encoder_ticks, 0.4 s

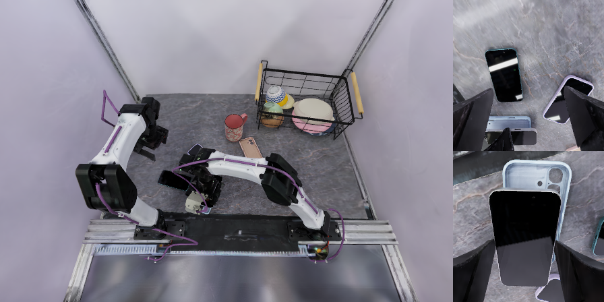R joints 67 131 111 -71 -17 -94, 148 113 52, -30 11 -95, 32 95 1, 71. L joints -1 91 81 -73 -20 -71, 294 325 159, 10 34 -94, 95 -33 -2, 84. Camera -111 14 854, 50 3 -87, 1 -100 -3
2814,3539,3310,1243,1850,983,71,2031,3087,2964,1214,1819,1237,84

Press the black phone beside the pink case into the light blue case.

2811,3545,3320,1211,1836,974,31,2031,3087,2964,1214,1819,1237,85
